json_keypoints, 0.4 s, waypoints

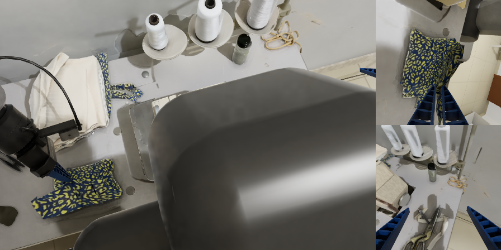R 242 -409 243, 75 31 -59, 40 -92 1, 101. L 254 290 103, -50 -31 -80, -79 -22 58, 9. Camera 55 31 918, 29 -8 -95, -29 -96 0
{"right": {"points": [152.4, -446.1, 313.1, 218.2, -352.9, 242.0, 266.0, -464.1, 243.4]}, "left": {"points": [314.4, 327.8, 199.4, 242.3, 287.0, 111.3, 265.5, 293.4, 94.3]}}

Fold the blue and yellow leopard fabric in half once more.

{"left": {"points": [339.8, 330.8, 186.1, 287.4, 290.4, 85.5, 304.2, 296.4, 76.4]}}
